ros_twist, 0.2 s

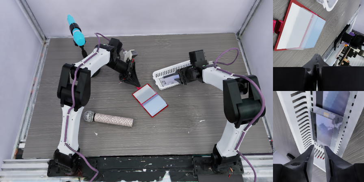R 423 -173 51, 52 19 -83, -79 -27 -55, 17. L 363 22 88, -18 -78 -60, -10 -60 80, 0. Camera -166 14 960, 49 2 -87, -1 -100 -2

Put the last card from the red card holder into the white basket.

right_twist: {linear: {x: -0.038, y: -0.011, z: 0.071}, angular: {x: 0.00, y: 0.00, z: 0.00}}
right_gripper: {position: 0.018}
left_twist: {linear: {x: 0.001, y: 0.001, z: -0.002}, angular: {x: 0.00, y: 0.00, z: 0.00}}
left_gripper: {position: 0.000}
